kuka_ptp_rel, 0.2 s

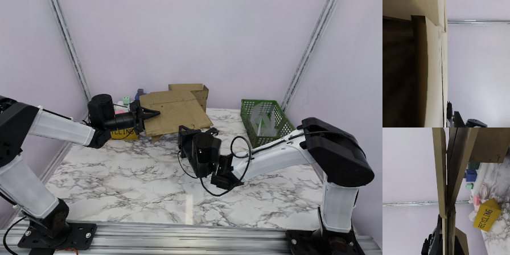R joints 73 113 64 47 50 93, 278 49 225, 93 38 -2, -2 1 -100, 6. L joints -20 90 38 49 46 -90, 342 145 232, 41 -91 -3, 3 -1 100, 12. Camera -207 31 640, 77 -2 -64, 1 -100 5

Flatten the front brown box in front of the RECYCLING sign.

R: PTP_REL {A1 -0.03, A2 0.15, A3 -0.21, A4 0.87, A5 -0.03, A6 -0.22}
R: GRIP(0.0)
L: PTP_REL {A1 0.11, A2 0.07, A3 0.17, A4 -0.15, A5 -0.09, A6 -0.06}
L: GRIP(17.0)
